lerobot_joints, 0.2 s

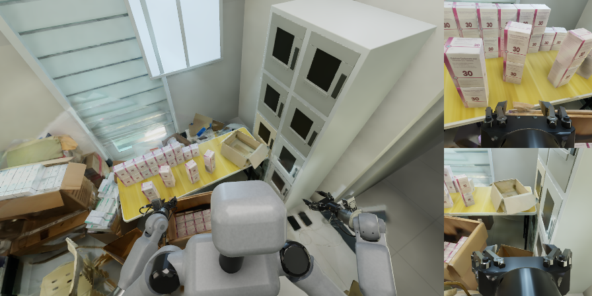R joints -132 51 110 122 49 -33 -53, 300 -445 264, 74 32 -60, 40 -92 0, 88. L joints 90 -45 -40 -136 -79 40 -44, 417 311 119, 75 1 -66, 12 -99 12, 61. Camera -119 21 1212, 63 -3 -77, -8 -100 -2
{"right_j1.pos": -132.4, "right_j2.pos": 51.0, "right_j3.pos": 109.6, "right_j4.pos": 122.0, "right_j5.pos": 49.3, "right_j6.pos": -33.5, "right_j7.pos": -52.6, "right_grip.pos": 100, "left_j1.pos": 89.8, "left_j2.pos": -44.9, "left_j3.pos": -40.5, "left_j4.pos": -135.5, "left_j5.pos": -79.5, "left_j6.pos": 39.9, "left_j7.pos": -44.3, "left_grip.pos": 70}

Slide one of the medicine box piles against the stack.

{"right_j1.pos": -132.4, "right_j2.pos": 51.0, "right_j3.pos": 109.6, "right_j4.pos": 122.0, "right_j5.pos": 49.3, "right_j6.pos": -33.5, "right_j7.pos": -52.6, "right_grip.pos": 100, "left_j1.pos": 51.6, "left_j2.pos": -49.3, "left_j3.pos": -4.8, "left_j4.pos": -126.4, "left_j5.pos": -108.8, "left_j6.pos": 25.6, "left_j7.pos": -85.1, "left_grip.pos": 53}
